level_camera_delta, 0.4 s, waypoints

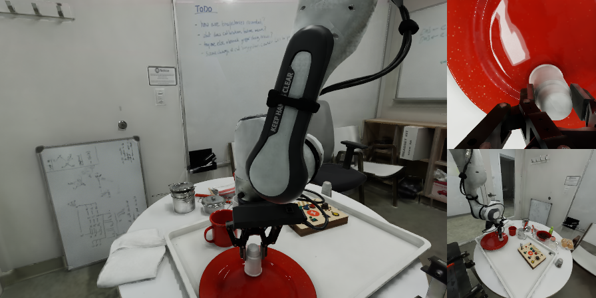R 60 388 456, -1 100 1, -100 -1 -6, 39. Camera 450, -1 25 97, 100 4 0

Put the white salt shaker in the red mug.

R497456506500499499461
